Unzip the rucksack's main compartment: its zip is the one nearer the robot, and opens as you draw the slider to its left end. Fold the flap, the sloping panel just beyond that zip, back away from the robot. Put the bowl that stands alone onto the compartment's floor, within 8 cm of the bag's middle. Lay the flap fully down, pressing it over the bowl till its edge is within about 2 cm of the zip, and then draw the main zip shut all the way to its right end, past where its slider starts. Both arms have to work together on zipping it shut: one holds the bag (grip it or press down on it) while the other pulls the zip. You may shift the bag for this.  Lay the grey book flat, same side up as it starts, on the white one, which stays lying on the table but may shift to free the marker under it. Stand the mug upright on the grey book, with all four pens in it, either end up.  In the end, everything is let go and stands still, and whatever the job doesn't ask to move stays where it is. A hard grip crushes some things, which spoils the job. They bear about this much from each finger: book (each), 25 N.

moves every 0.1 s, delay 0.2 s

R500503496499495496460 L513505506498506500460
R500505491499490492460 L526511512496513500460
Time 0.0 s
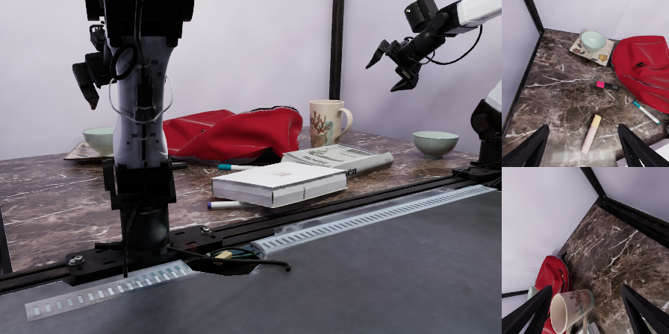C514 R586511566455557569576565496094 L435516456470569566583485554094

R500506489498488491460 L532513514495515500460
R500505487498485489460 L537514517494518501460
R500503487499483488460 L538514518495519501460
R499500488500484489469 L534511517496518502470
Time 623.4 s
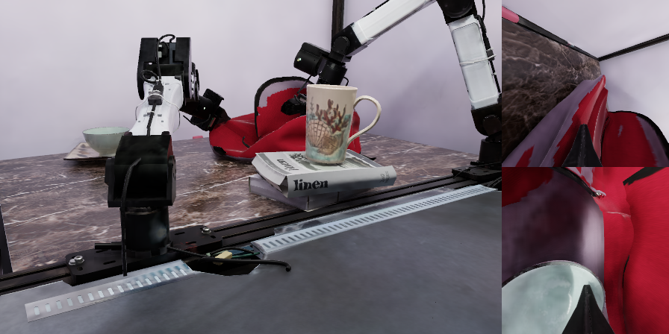C514 R531548536460591510445467577000 L481540565558536573548413505000

R498510511503501502500 L499502500
R499511511504501502500 L499502500
R499511511504501501500 L499502500
R498510513504502502500 L499502500
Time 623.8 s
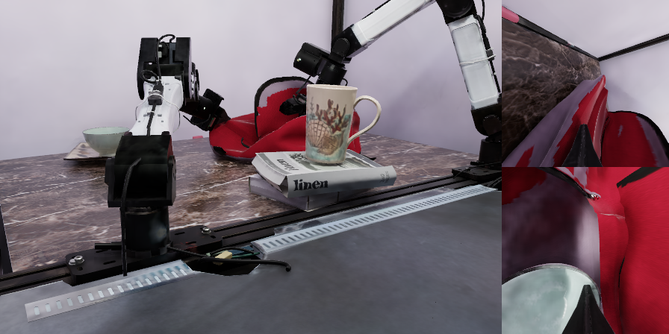C514 R530548536458590512446465577000 L481540565558536573548413505000

R496507515504502503500 L499502500
R495507515504502503500 L499502500
R496508516504502503500 L499502500
R497509514504501502500 L499502500
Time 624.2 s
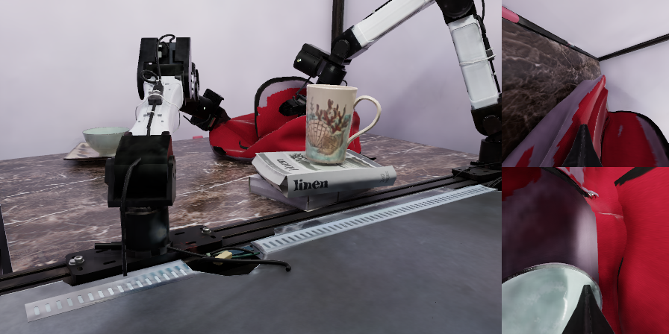C514 R529549538457589513447463576000 L481540565558536573548413505000

R498508512503501501500 L499502500
R500508510503501501500 L499502500
R500509510 L499502500
R500508510 L499502500
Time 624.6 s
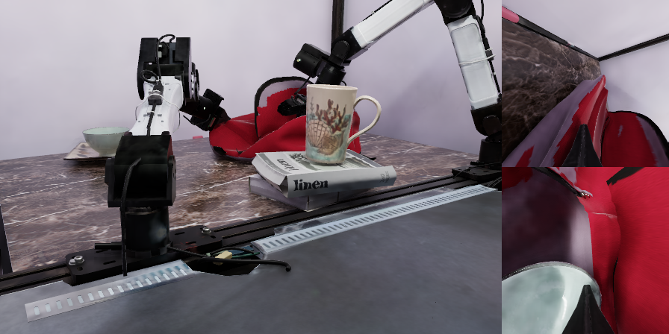C514 R528549539456589514448462576000 L481540565558536573548413505000

R501508509 L499502500
R501508508 L499502500
R501506505 L499502500
R501504503 L499502500
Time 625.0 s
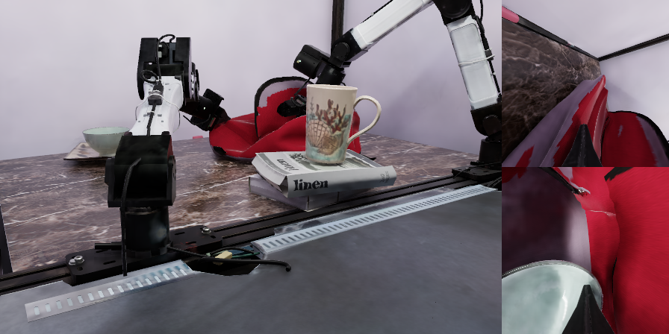C514 R528550540455588516449460576000 L481540565558536573548413505000

R501502501 L499502500
R502501500 L499502500
L499502500
L499502500
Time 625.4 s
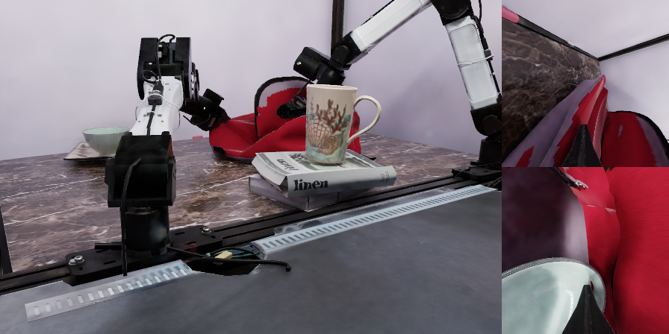C514 R528551541454587517449459576000 L481540565558536573548413505000

L499502500
L499502500
L499502500
L499502500
L499502500
R500501501 L499502500
R499501502 L499502500
R498501503501500500500 L499502500
R496501504 L499502500
R496501504 L499502500
R496501504 L499502500
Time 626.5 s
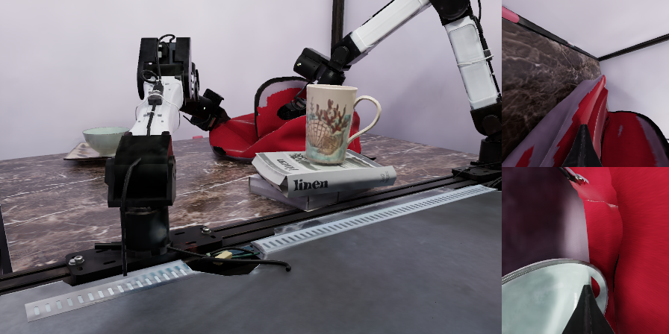C514 R528551542455588517449459576000 L481540565558536573548413505000

R495498503 L499502500
R494497503 L499502500
R496496501501501502500 L499502500
R498495499 L499502500
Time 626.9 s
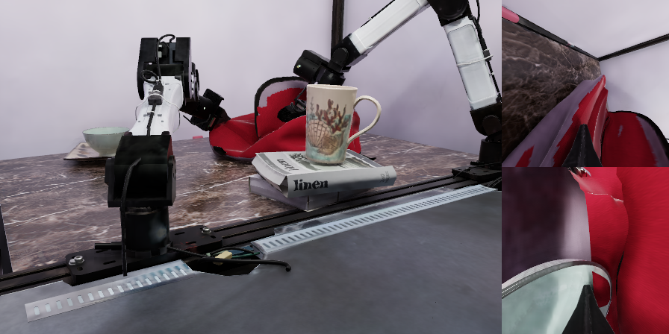C514 R529552542456588517449460576000 L481540565558536573548413505000

R503497495500501500500 L499502500
R507498491498500499500 L499502500
R512493487497500497500 L499502500
R515487484495499495500 L499502500
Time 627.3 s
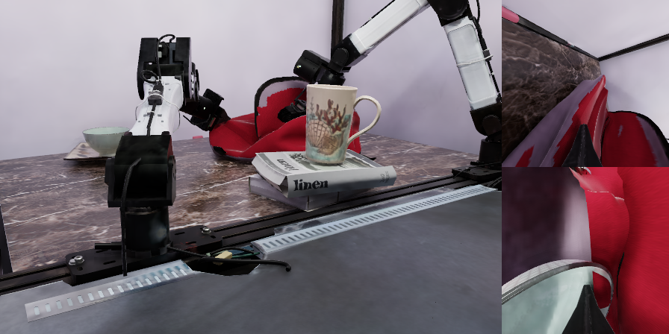C514 R530553542457589517449460576000 L481540565558536573548413505000

R516479484495499495500 L499502500
R514471485496500496500 L499502500
R514465486497500495500 L499502500
R513460488498500494500 L499502500
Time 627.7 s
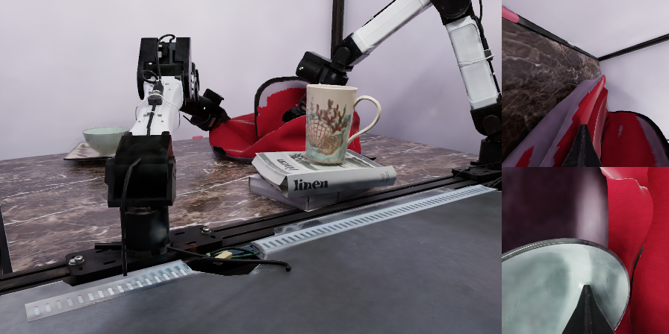C514 R535553539463592514446467577000 L481540565558536573548413505000

R513450490500500494500 L499502500
R515443489501500493500 L499502500
R511437488502500495500 L499502500
R506433488503499497500 L499502500
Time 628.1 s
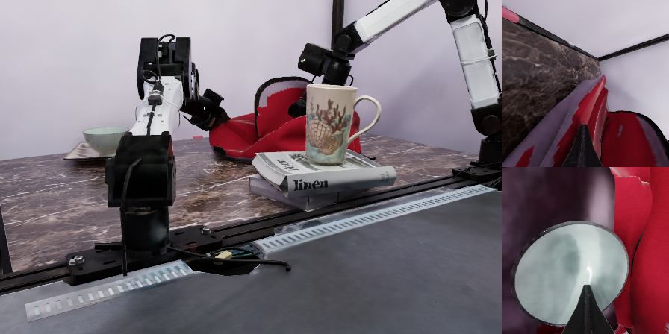C514 R539545538471595513444472578000 L481540565558536573548413505000

R497430489505498501500 L499502500
R492429490506498503500 L499502500
R487427492507499505500 L499502500
R485426493507499507500 L499502500
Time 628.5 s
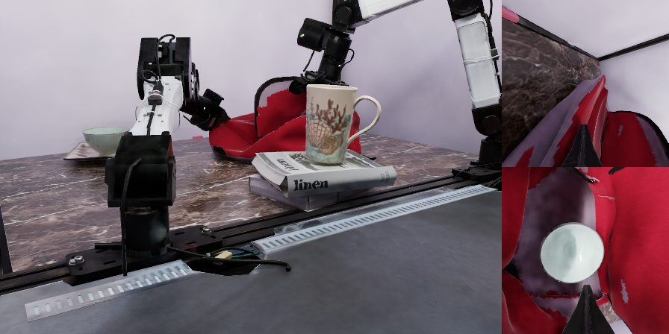C514 R538529538472594517443469576000 L481540565558536573548413505000

R490446492504499505500 L499502500
R498471490 L499502500
R503493489 L499502500
R502498489498500498500 L499502500
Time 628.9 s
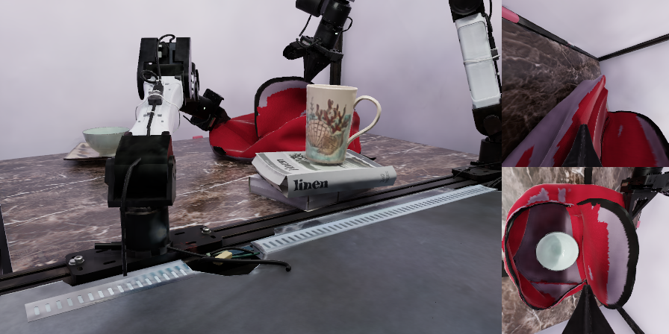C514 R534511539464590524445459573000 L481540565558536573548413505000

R499496490 L499502500
R498496490 L499502500
R497495492 L499502500
R497494495 L499502500
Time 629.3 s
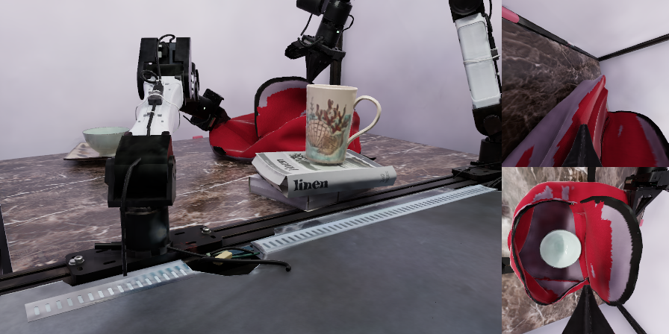C514 R535512537467592523443462573000 L481540565558536573548413505000

R498494499 L499502500
R498496500 L499502500
L499502500
L499502500
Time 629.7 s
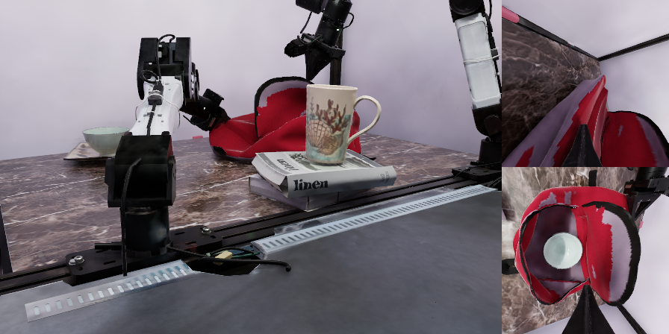C514 R534510537466591523444461573000 L481540565558536573548413505000

L499502500
R492493507502495501540 L499502500
R484486515505491501540 L499502500
R476486524506491503540 L499502500
R474492530505494503526 L499502500
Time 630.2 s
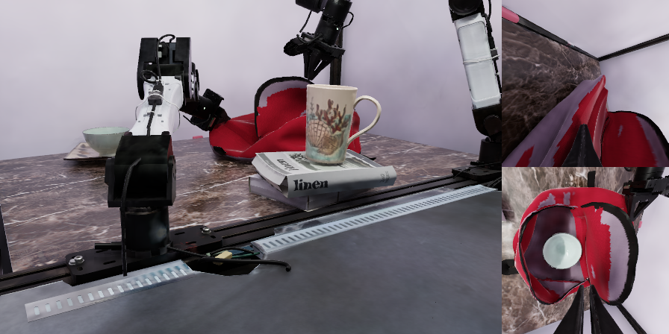C514 R530507538464590524443458571041 L481540565558536573548413505000

R476503532503497502521 L499502500
R475509535502499502509 L499502500
R473511535502499504500 L499502500
R471510534503499507500 L499502500
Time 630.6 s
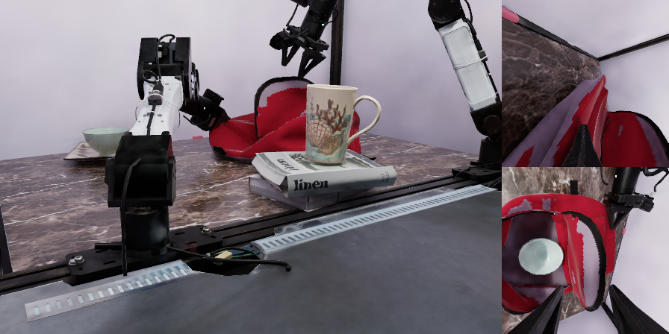C514 R522507546460588527443454568063 L481540565558536573548413505000

R479505525503499506500 L499502500
R483505520504499508500 L499502500
R485505516505499509500 L499502500
R497514508502500505500 L499502500
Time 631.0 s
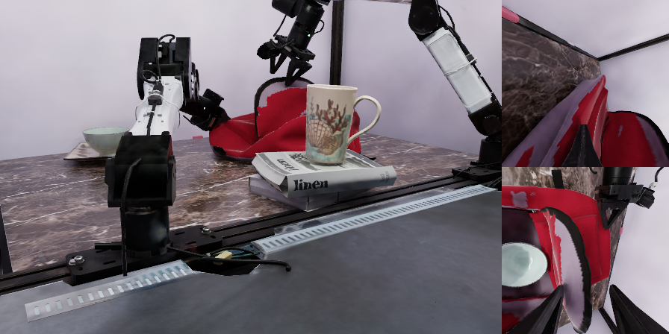C514 R516512552459587528445452568063 L481540565558536573548413505000

R510519500500500501500 L499502500
R522506490498500498500 L499502500
R530491483497500498500 L499502500
R523480488 L499502500
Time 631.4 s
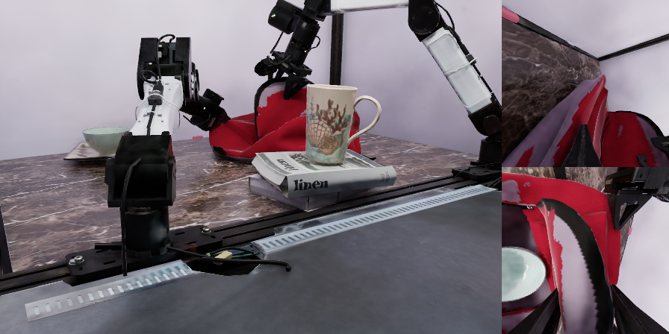C514 R518524551464590525442458570063 L481540565558536573548413505000

R524479485498500500500 L499502500
R524483482497500499500 L499502500
R524488478497500499500 L499502500
R525489475497499499500 L499502500
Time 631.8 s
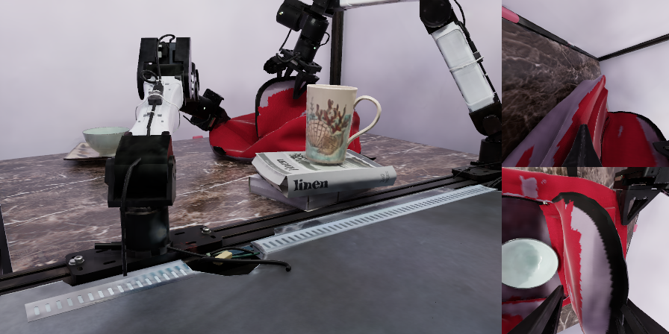C514 R523519549464590525443458570063 L481540565558536573548413505000

R523488475 L499502500
R522488476498499501500 L499502500
R521491478 L499502500
R520494479 L499502500
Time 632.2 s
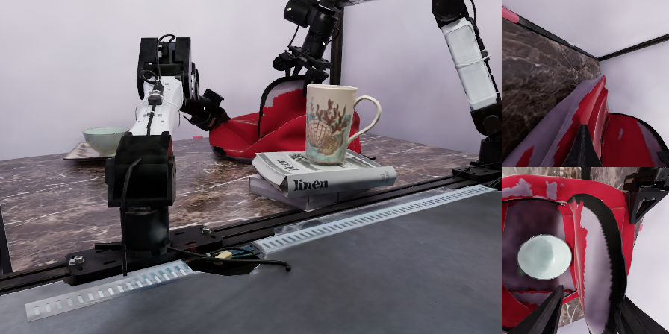C514 R528517542466591523441460570063 L481540565558536573548413505000

R517496482 L499502500
R515496484 L499502500
R513497486499500502500 L499502500
R513497487 L499502500
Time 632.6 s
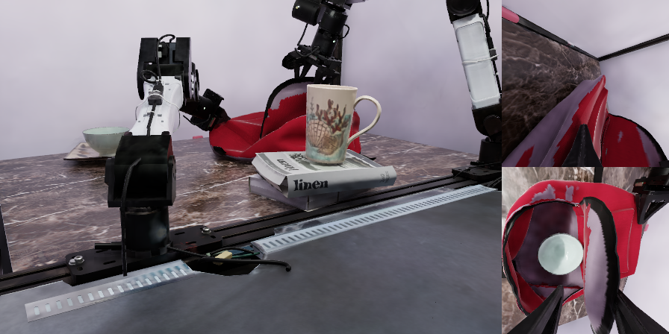C514 R534518537468592521440463571063 L481540565558536573548413505000

R514498486500499502500 L499502500
R515499485500499501500 L499502500
R511498489 L499502500
R506497494 L499502500
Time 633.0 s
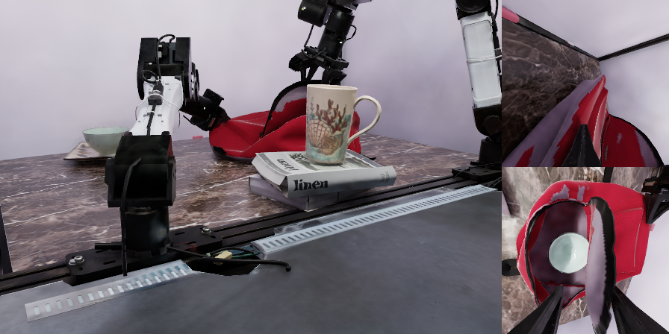C514 R538519533469593520439464571063 L481540565558536573548413505000

R504497498 L499502500
R504497499 L499502500
R504497499 L499502500
R501496503503499503500 L499502500
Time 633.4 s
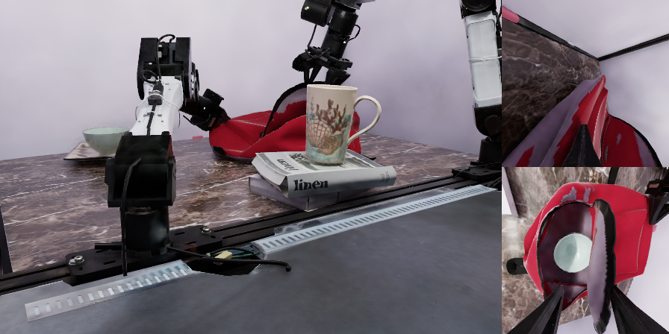C514 R538518531469593520439465571063 L481540565558536573548413505000

R498496506504499502500 L499502500
R494495509505498502500 L499502500
R492495511506498502500 L499502500
R492496510505498502500 L499502500
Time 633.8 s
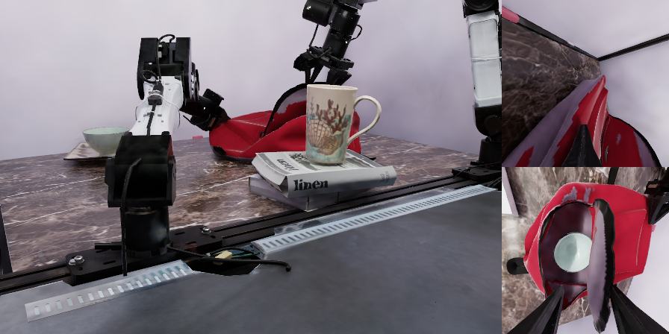C514 R539518531468592521440463571063 L481540565558536573548413505000

R490496511505497502500 L499502500
R489497512505497502500 L499502500
R488497513506497501500 L499502500
R488497513505498501500 L499502500
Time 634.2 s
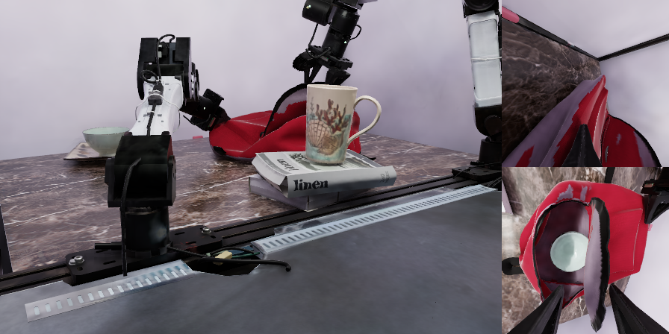C514 R538518532467592522439461569063 L481540565558536573548413505000

R489498512504498501500 L499502500
R491500509503498501500 L499502500
R493500508503498501500 L499502500
R493500508503498501500 L499502500
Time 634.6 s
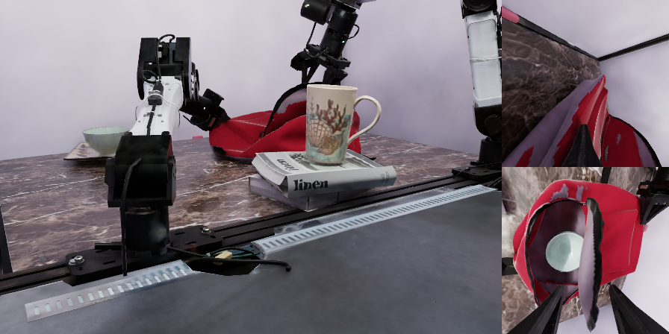C514 R537517534466591524439459568063 L481540565558536573548413505000

R494500508 L499502500
R495501507 L499502500
R496500506 L499502500
R498499504 L499502500
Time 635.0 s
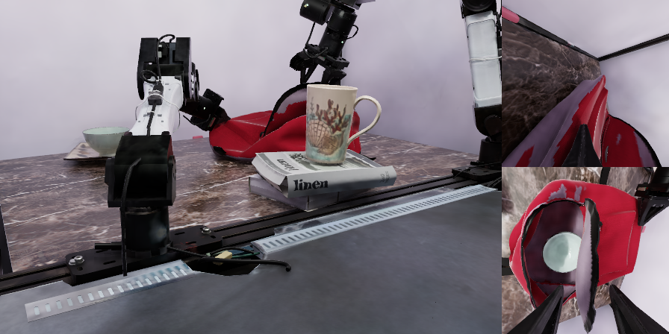C514 R536517534465590525438458566063 L481540565558536573548413505000

R499498502 L499502500
R500498501 L499502500
L499502500
L499502500
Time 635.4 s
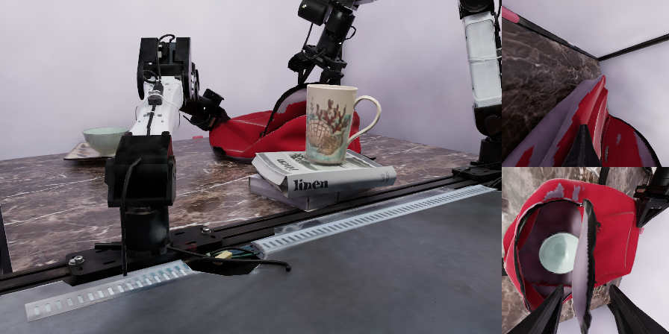C514 R535517535465590526438457565063 L481540565558536573548413505000

L499502500
L499502500
L499502500
R501500500499501499460 L499502500
R501500500499501499460 L499502500
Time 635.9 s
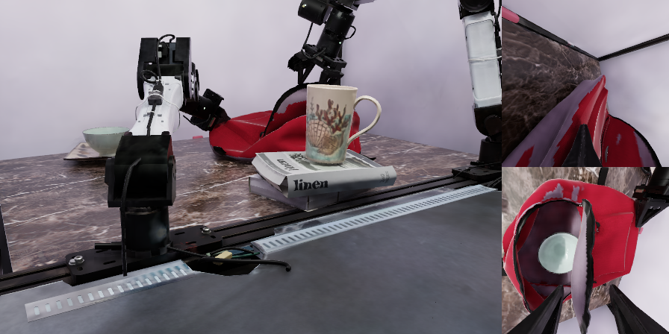C514 R534517535464590526438457565063 L481540565558536573548413505000

R502501500499501499460 L499502500
R503504499499501498475 L499502500
R504505498499501498482 L499502500
R503505498 L499502500
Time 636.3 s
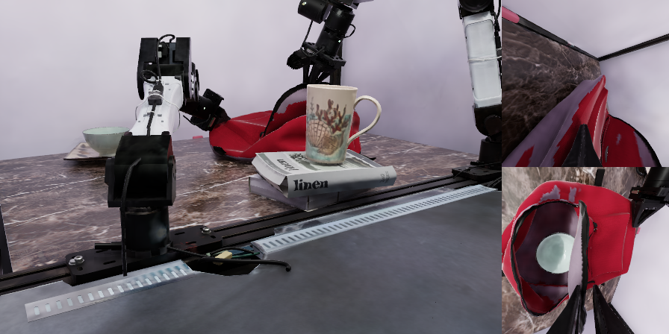C514 R534516536464589526439456566004 L481540565558536573548413505000

R499501499 L503502499
R499501498 L504502499
R499501498 L504502499
R499501498 L504502499
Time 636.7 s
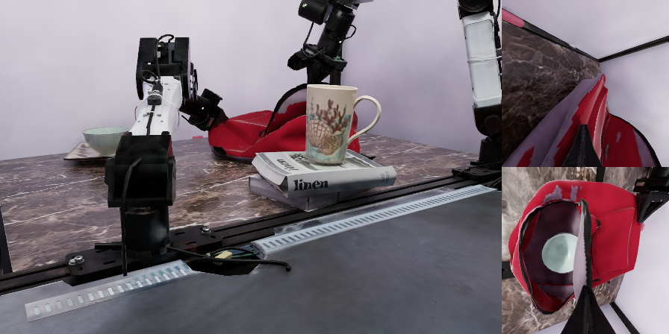C514 R535517536465590526440457568001 L479540566557536574548413506000

R499501498 L504502499
R500498499 L504502499
R501495499503499500499 L504502499
R502491499504499501499 L504502499
R502488498504499502499 L504502499
R502485498505499502499 L504502499
R503482498505499503499 L504502499
R503478497506498504499 L504502499
R502475496506498505499 L504502499
R502475496506498505499 L504502499
R501478497505498504499 L504502499
R492471503510500510499 L504503499
R482463509515501517499 L504503499
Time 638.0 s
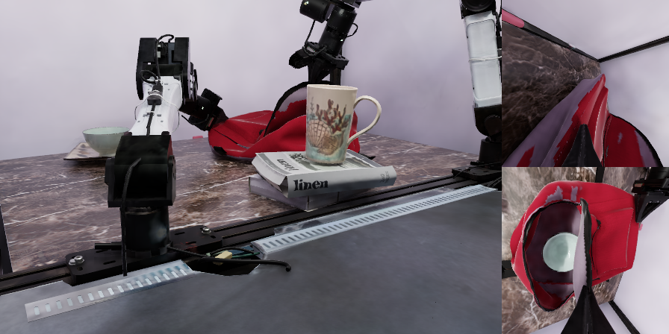C514 R536515536465590527440456567001 L479540566557536574548413506000

R487464505521502523499 L504502499
R490466502525503529499 L505503498
R493467500525504530499 L507503498
R492464502523504529499 L508503498
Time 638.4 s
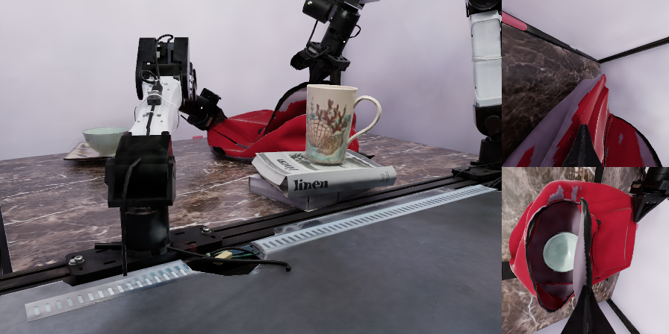C514 R537517534459585534443447563001 L478540566556536575549413506000

R492467502520503525499 L508503498
R494472501519502522499 L508504498
R495475501516502519499 L508504498
R495477501514501516499 L508504498
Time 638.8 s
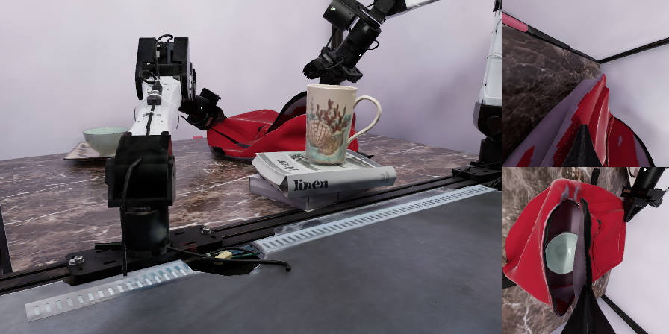C514 R542520529449574545450432555001 L478540566556536575549413506000

R495478501512501514499 L508504497
R495478502510501512499 L508504497
R495479502509500511499 L508504497
R495480502508500509499 L508504497
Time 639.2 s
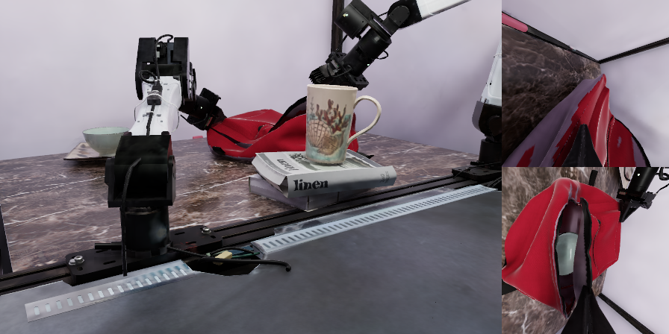C514 R543521528446569548454428551001 L478540566556536575549413506000

R496482501508500509499 L508504497
R497483500508500508499 L508504497
R498485500507499507499 L508504497
R499486499507499507499 L508504498
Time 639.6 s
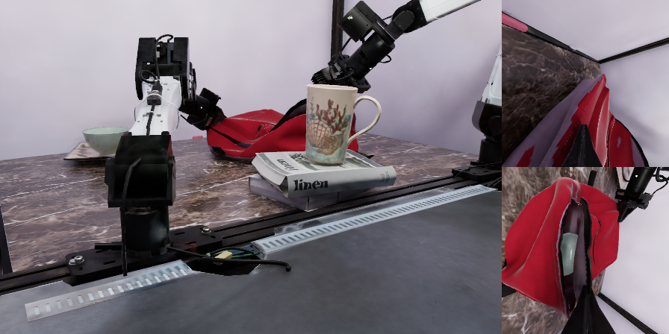C514 R544522527444566550455425549001 L478540566556536575549413506000

R498486500506499506499 L508504497
R498485500506499505499 L508504498
R497484501505499505499 L508504498
R497484501505499504499 L508504498
